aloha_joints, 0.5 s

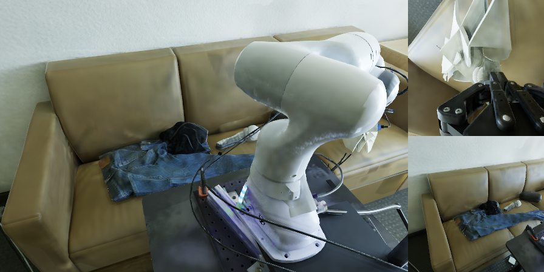R joints -64 95 1 -50 -15 178 -14, 386 -725 151, 24 -49 -84, 65 72 -24, 9. Camera -319 281 918, 72 -24 -65, -32 -95 0
[-1.116, 1.655, 0.022, -0.865, -0.261, 3.104, -0.236, 0.11]

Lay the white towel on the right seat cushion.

[-1.114, 1.655, 0.010, -0.899, -0.261, 3.137, -0.226, 0.00]
